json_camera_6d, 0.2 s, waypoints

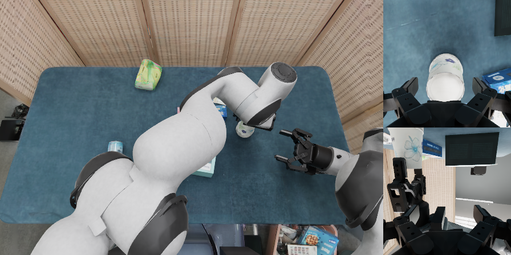R 299 57 722, -95 -31 11, -33 88 -35, 85. L 229 -21 836, -1 36 93, -97 -24 9, 85. Camera 857, 1 -36 -93
{"right": {"position": [0.299, 0.057, 0.722], "rotation": [-0.010, 0.372, 0.928, -0.326, 0.876, -0.355], "gripper": 0.085}, "left": {"position": [0.229, -0.021, 0.836], "rotation": [-0.256, 0.900, -0.353, -0.967, -0.241, 0.086], "gripper": 0.085}}

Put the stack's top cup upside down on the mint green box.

{"right": {"position": [0.299, 0.057, 0.722], "rotation": [-0.011, 0.372, 0.928, -0.325, 0.877, -0.355], "gripper": 0.085}, "left": {"position": [0.229, -0.021, 0.835], "rotation": [-0.256, 0.899, -0.356, -0.967, -0.241, 0.087], "gripper": 0.085}}
